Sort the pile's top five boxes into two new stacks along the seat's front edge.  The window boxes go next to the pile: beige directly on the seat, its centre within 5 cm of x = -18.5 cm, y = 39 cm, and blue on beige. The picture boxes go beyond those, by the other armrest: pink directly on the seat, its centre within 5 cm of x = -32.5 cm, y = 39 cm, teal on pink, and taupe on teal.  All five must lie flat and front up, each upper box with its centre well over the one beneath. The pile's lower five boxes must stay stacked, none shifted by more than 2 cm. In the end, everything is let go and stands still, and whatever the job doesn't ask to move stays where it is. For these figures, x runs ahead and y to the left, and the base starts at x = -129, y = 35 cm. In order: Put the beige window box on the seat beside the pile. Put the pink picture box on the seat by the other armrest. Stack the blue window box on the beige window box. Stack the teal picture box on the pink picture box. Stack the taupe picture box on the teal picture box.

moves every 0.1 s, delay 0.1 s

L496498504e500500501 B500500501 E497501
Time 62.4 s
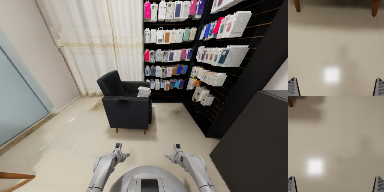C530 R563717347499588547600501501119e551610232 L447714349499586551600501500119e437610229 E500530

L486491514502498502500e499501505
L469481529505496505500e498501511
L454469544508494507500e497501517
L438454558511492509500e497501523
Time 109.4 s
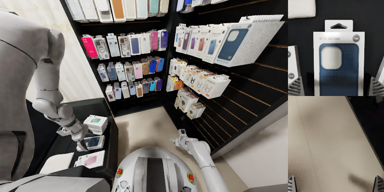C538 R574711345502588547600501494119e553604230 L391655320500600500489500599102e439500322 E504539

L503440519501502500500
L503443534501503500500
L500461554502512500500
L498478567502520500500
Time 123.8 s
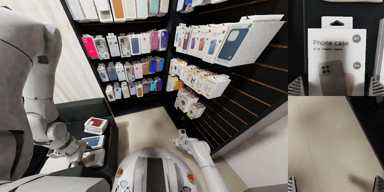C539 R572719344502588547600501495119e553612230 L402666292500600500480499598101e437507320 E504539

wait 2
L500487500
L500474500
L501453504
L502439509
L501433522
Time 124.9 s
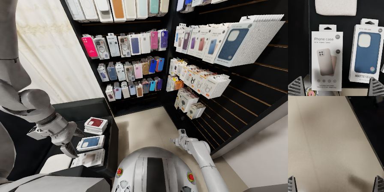C539 R572719344502588547600501495119e553612230 L401629302500600499479501598101e452479306 E504539

L493455561
L495464554
L496471545e499491491
L498483525e496492493
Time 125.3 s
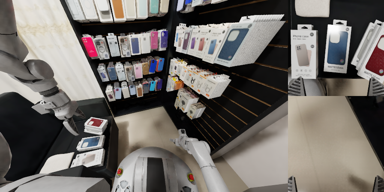C539 R572719344502588547600501495119e553612230 L399613322500600500479500598101e458475302 E504539

L497493510
L500498501
hold
hold
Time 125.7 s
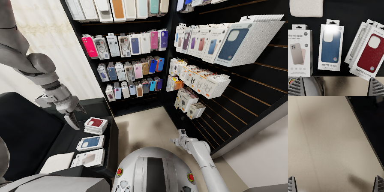C539 R572719344502588547600501495119e553612230 L398610327500600500480500598101e458473300 E504539

hold
hold
hold
hold
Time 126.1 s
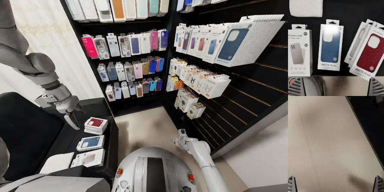C539 R572719344502588547600501495119e553612230 L398610327500600500480500598101e458473300 E504539

hold
hold
hold
hold
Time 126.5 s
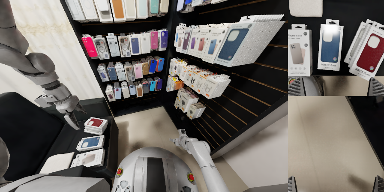C539 R572719344502588547600501495119e553612230 L398610327500600500480499598101e458473300 E504539

hold
hold
hold
hold
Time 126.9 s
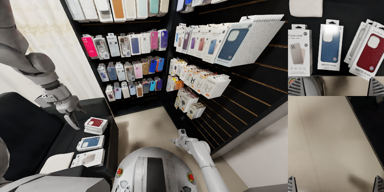C539 R572719344502588547600501495119e553612230 L398610327500600500480499598101e458473300 E504539

done
